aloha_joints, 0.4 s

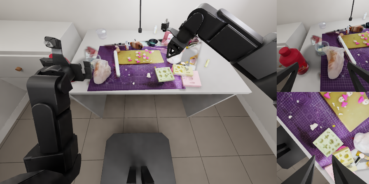R joints -65 36 60 -90 -72 7 89, 610 -151 176, 15 21 -97, 81 -59 0, 35. L joints 3 -14 5 131 6 2 -66, 516 275 196, 93 9 -35, 5 -99 -14, 99. Torso joints 100. Base. Camera 220 27 464, 50 -4 -87, -2 -100 3
[0.055, -0.244, 0.090, 2.289, 0.108, 0.028, -1.149, 0.99, -1.139, 0.633, 1.053, -1.579, -1.251, 0.129, 1.548, 0.35, 0.100, 0.000, 0.000, 0.000]

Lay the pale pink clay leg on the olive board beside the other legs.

[0.055, -0.243, 0.090, 2.289, 0.108, 0.028, -1.149, 0.99, -1.139, 0.633, 1.053, -1.579, -1.251, 0.129, 1.548, 0.35, 0.100, 0.020, 0.002, 0.000]
